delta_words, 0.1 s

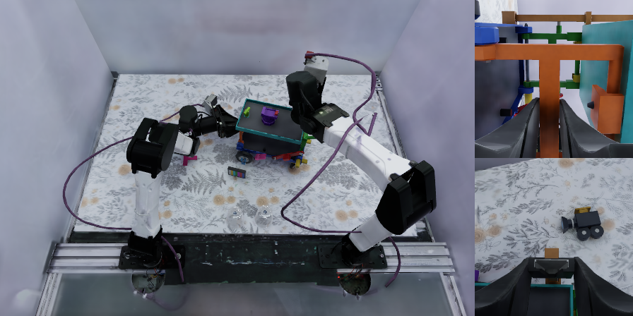R 202 672 622, 26 32 91, 96 -1 -27, 32. L 11 819 614, 95 0 32, 0 -100 0, 14. Camera 937, -1 86 50, 100 1 0

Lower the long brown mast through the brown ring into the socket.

R down 16 tipaway 0 close 32 L right 2 near 2 tipaway 0 close 14
